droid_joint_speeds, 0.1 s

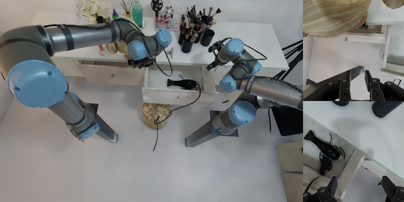R joints -42 -63 -147 -51 69 13, 363 -389 115, 39 -13 -91, 49 -81 32, 88. L joints -137 -95 -107 -83 113 -58, 272 115 171, 14 44 -89, 15 -89 -42, 32. Camera -277 11 935, 39 1 -92, 6 -100 2

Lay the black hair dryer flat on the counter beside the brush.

[0.02, -0.19, -0.04, 0.16, 0.03, -0.06, 0.00, 0.01, 0.16, -0.11, 0.01, 0.00, 0.04, 0.63]
